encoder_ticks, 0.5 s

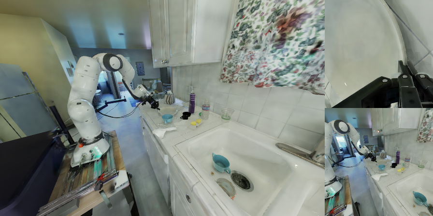R joints 13 26 13 -115 -65 126 39, 606 140 244, 37 -56 -74, -40 62 -67, 3. Camera 154 -693 656, 47 79 -39, 84 -54 -6
2198,2346,2196,742,1314,3478,2494,3

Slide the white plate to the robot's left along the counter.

2307,2348,2240,793,1313,3397,2474,0
